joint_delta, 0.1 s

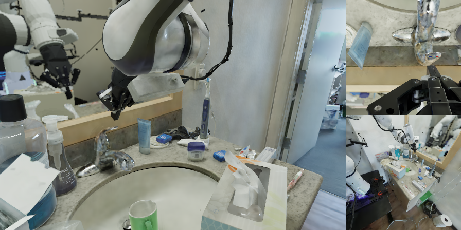R joints 34 31 -24 -105 18 163 -4, 752 143 182, 49 3 -87, -7 100 -1, 0. Camera 242 426 386, 68 -65 -33, -68 -73 4

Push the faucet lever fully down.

R499521500529503483518501
